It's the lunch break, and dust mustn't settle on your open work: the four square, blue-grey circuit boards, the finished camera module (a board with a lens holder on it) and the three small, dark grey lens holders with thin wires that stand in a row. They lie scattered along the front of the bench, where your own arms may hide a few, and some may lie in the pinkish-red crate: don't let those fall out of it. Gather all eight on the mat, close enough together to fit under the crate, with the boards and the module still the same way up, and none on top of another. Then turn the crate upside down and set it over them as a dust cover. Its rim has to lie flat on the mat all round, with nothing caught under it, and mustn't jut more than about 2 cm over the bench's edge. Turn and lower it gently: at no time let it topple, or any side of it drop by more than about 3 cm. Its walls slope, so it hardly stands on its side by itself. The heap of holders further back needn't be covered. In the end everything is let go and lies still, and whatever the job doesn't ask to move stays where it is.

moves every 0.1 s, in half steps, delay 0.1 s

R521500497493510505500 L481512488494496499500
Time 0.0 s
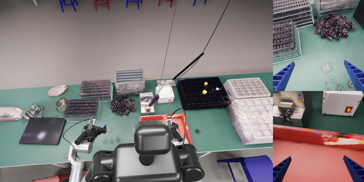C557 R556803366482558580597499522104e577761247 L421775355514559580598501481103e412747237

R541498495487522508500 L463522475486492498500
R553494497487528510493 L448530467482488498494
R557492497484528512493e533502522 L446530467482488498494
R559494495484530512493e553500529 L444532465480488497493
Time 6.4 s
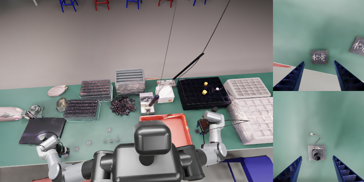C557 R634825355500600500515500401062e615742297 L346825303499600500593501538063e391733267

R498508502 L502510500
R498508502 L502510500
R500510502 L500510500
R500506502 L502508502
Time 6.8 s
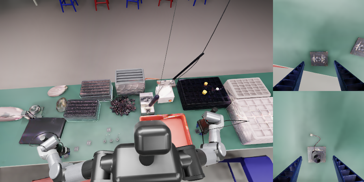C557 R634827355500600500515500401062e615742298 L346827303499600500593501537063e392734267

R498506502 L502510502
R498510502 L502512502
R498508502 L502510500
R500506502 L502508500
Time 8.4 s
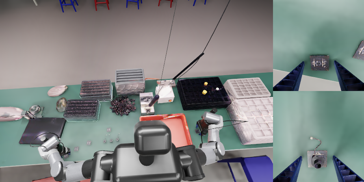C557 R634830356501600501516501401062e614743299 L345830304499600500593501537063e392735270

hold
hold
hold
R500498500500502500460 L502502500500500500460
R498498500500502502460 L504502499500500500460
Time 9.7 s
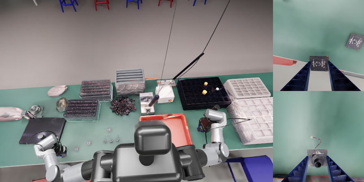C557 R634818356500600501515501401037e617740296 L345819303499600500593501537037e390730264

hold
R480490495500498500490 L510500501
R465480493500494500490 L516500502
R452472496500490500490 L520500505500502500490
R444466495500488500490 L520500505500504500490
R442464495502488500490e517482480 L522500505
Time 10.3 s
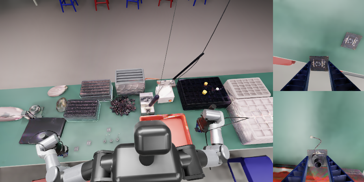C557 R626813354500600500520500402037e618740293 L349819304500600500593500536037e391731262

R442466493502488500490e522474483 L524500505500504500490
R447470489500486498490 L525500507
R441472490500486500490 L526502505502504500490
R439476490500488500490 L526502505502506500490
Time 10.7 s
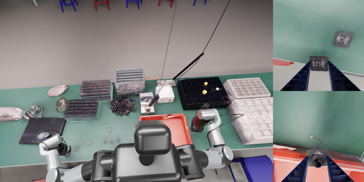C557 R614807353500600500528500404037e621737291 L354819305500600500594500534037e391732259

R435480490500488500490e516474502 L526500505
R433488489500486500490e517468506 L527500508500504500490
R439494490500486498490 L528500506
R431496491500488500490 L528502506500504500490
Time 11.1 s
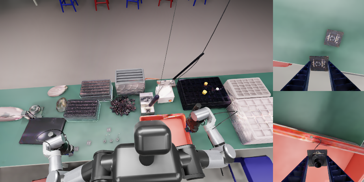C557 R600803350500600500536500407037e622734291 L359820306500600500595500531037e392732257

R433496491500488500490e502488518 L528502504500506500490
R433498491502486500490e505480523 L528502506
R435500492502486500490 L528502506500504500490
R433500491500488500490 L528502504500506500490
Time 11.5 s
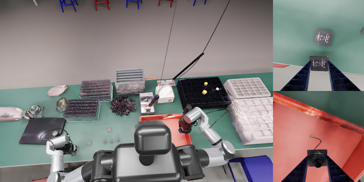C557 R586803348500600500543500410037e622733295 L365820307500600500596500529037e393733255

R433498491500488500490e489498535 L528502504
R430498493502486500490e491490537 L528502504500504500490
R435500492500486500490 L530502504500506500490
R433500491500488500490 L530502504
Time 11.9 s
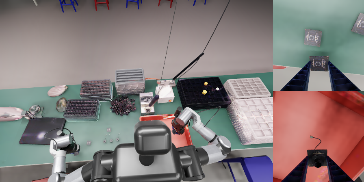C557 R572803346500600500551500414037e619734302 L370821308500600500597500525037e394734253

R433498491502488500490 L528502506500504500490
R431498491502488500490e478494546 L528502506500506500490
R431498491500488500490e477488552 L528502504
R436498494500486500490 L528502504500504500490
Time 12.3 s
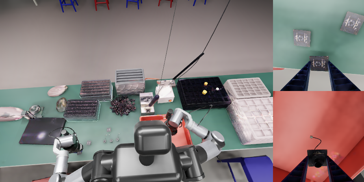C557 R558803344500600500557500418037e613736309 L376821309500600500597500522037e395735253

R433500491500486500490 L528502504500506500490
R433500491502488500490 L530502504
R431498491502488500490e461492550 L530502504500504500490
R433498491500488500490e461482553 L528502504
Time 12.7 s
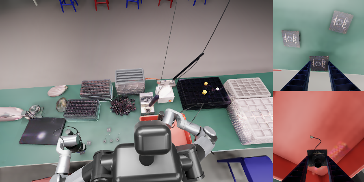C557 R544803341500600500564500423037e605739318 L382821310500600501598500520037e395736252

R436500494500488500490 L528502504498504500490
R433500489500488500490 L528502506498506500490
R435500492500488500490 L529500508
R434500494500488500490e446484544 L530502506502504500490
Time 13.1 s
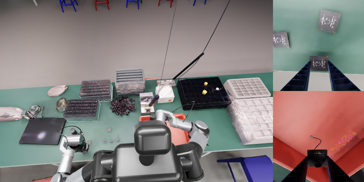C557 R530803339499600500571500429037e595738327 L387822311500600499599500517037e396737252

R434500494502490500490e446474546 L530502506502506500490
R434498494502488498490 L528502506
R433500489500488500490 L528502506500504500490
R435500492500490500490 L527502508
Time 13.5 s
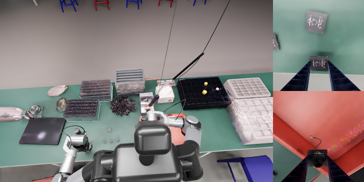C557 R516802337499600500576501435037e583736334 L393823312500600500599500514037e397738252

R436500494500490500490e438476530 L529502508500504500490
R434504494502488500490e436470530 L530502506500506500490
R436508496502488498490 L530504506
R440524492500488498490 L526504505500504500490
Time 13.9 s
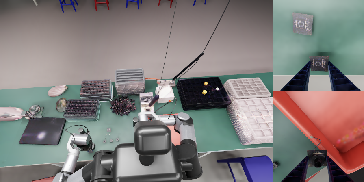C557 R502803335499600500581501442037e570734338 L399823313500600500599500511037e398740253

R444534495502486500490 L525506507
R460548495500488500490 L521508507500504500490
R468556498500488500490e464506495 L520508505
R478564499500490498490e471510492 L512510502
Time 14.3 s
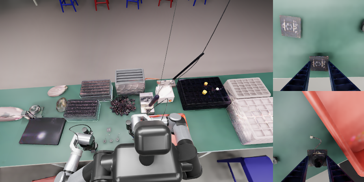C557 R492811333499600500587501450037e559736338 L403825314500600500600500509037e399742254

R482566500502490498490 L508514501
R488562498500494500490 L502514502
R494554499500496500490 L500512502
R498540502 L500508502
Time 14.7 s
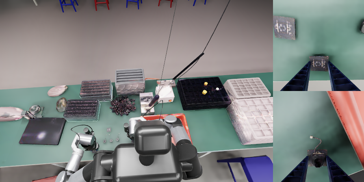C557 R488824333499600500590501455037e554739335 L404827314500600499600500508037e400743255

R498530500 L500508502
R498516500500498500522 L500506502502502500523
R500506500500498500522 L500502502502502500523
R500502500500500500516 L500500500500500500517
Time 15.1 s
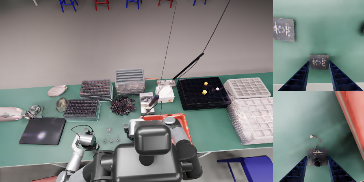C557 R488829333499600500590501456049e553741334 L404829314500600500600500508049e400744255

R500500500
hold
R498500502
hold
R500488500 L500486500
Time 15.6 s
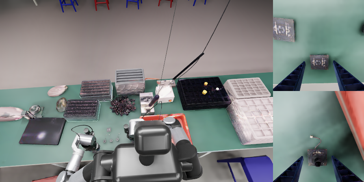C557 R488829333500600500590501456057e553741334 L404829314500600500600500508059e400744255

R500474500 L500474500
R500448502 L496448501
R499428504 L496430501
R497452506 L496454503e480470501
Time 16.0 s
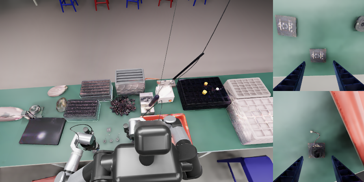C557 R488821332500600500590500456057e553739335 L405821314500600499600500508059e398741254

R499486504 L498486502e488482502
hold
hold
hold
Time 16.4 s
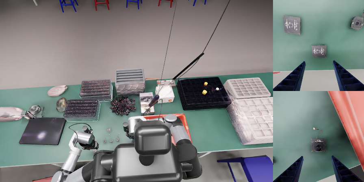C557 R488817333499600500590501457057e555737337 L404818314500600500600500508059e396738255

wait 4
R514480504498504504500 L511500505500502500500
R527462508497508508500 L521500511500504500500
R533450512499510510507 L528500516500506500500
R531448508497508510507 L532502516500506500500
R533446510497508510507 L534502516500508500500e492496527
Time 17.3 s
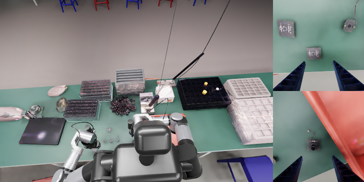C557 R494810334495600498587504451062e564735339 L409818316500600500600500505059e396739257

R533446510496510512500 L536500517500508500500e488492529
R535446511496510512505 L534500516500508500500
R535446511499510510500 L534500516500508500500
R533446512499510510506 L534500516500506500495
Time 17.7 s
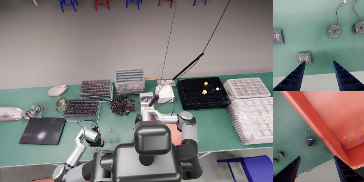C557 R502799336487599496583509445069e577731339 L416818320500600500600500500059e395740263

R533448510496508512500 L534500518500506500495e498500530
R535448512496510512505 L534502518500508500500e496496534
R533446512499510510500 L532500518502508500500
R532446514499510510506 L534500516500506500500
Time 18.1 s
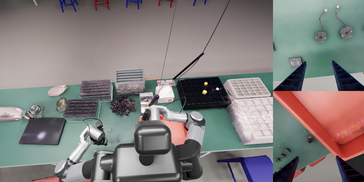C557 R510788338480598495578512439075e590726337 L423818323500600500600500495055e396741269

R533446512498510512500 L534500516500506500500
R534446514498510512506 L534502518500508500500e502498534
R535446512496508512500 L532502516500508500500e499494538
R534446514499510510505 L530502518500506500500
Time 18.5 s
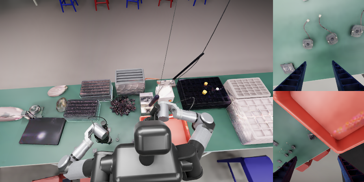C557 R518777340473596494572516433082e601720333 L430818326500600500600500490055e397743275

R534448514499510510500 L532502516500506500500
R532446514498510512505e540482469 L532502516500506500495
R534446514499510510500e538482469 L532502516500506500495e505496539
R536448515499510510506 L532500518500506502500e503492543
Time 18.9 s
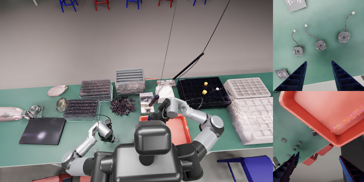C557 R525766343465594494566520427088e610715327 L437818330501600500599499486051e399744281

R536448515499510510500 L530500518500508502500
R536446517497512510505 L532502516500508500500
R534446516496512512500 L532502516500506500500
R532452516499510510506 L530502516500506500500e509494537
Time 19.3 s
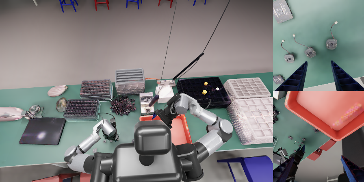C557 R533755345459591494559522422094e618709320 L444819333500600500598500481050e401744288

R528460514499508508500 L524502515e503486537
R523466511499506506500 L515500512500504502500
R513482508 L509500507
R509484507500504502500 L509500505
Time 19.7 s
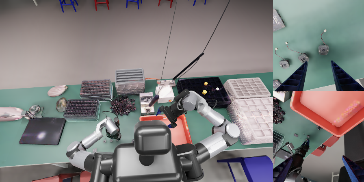C557 R538748347454589495554524419099e622705315 L449819335500600500598500478050e403743294

R511482505499504504500 L509502505500502500500e500488518
R513482508 L509502505e497484520
R509486505499504504500 L503500506
R507488505 L505500505500502502500
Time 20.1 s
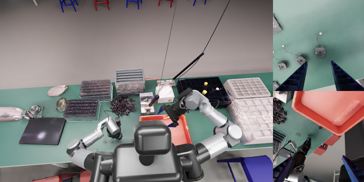C557 R541745347452588496552524418099e623703313 L451819336500600500597500477050e403742297

R505490505 L505500505
R505490505 L504500502
R505490505502502502500 L503500504e496486514
R505490505 L505502505e496484516
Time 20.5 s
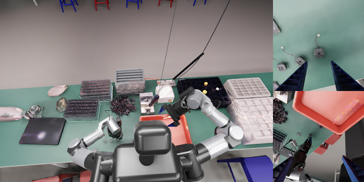C557 R542743348451587496550524417099e624703312 L452819337500600500597500476050e404742298

R504492502 L499500504
R500496502
hold
hold
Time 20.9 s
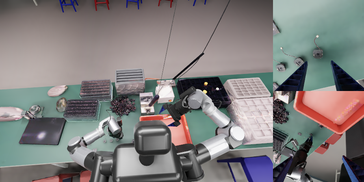C557 R543742348451587496550525417099e624702311 L452819337500600500597500476050e404740300

hold
L498510500500504500500
L494520497
L493530495
L495534493500502500500
L499532496
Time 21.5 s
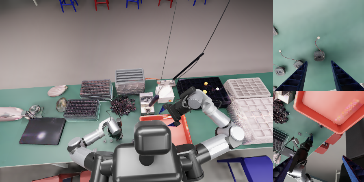C557 R543742348451587496550525417099e624702311 L451823337500600501597500474050e404741299

L500528498
L500522500
L500518498
L500510498500500500460
